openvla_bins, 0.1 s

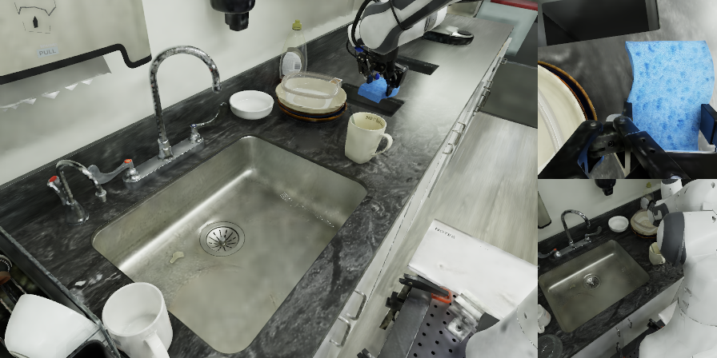R 314 -259 976, 17 56 81, 71 50 -50, 59. Camera 542, 5 -77 -64

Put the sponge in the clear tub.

117 125 131 128 122 123 58
